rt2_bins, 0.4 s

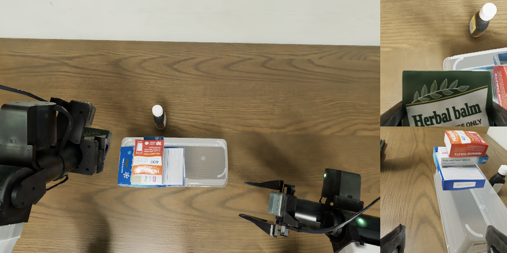R 198 -124 189, 23 92 -31, 97 -19 16, 66. L 301 219 247, 48 -9 -87, -14 -99 3, 58. Camera 160 4 765, 34 1 -94, 3 -100 0

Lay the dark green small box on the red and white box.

0 128 128 128 128 128 128 79 121 79 144 127 127 134 116
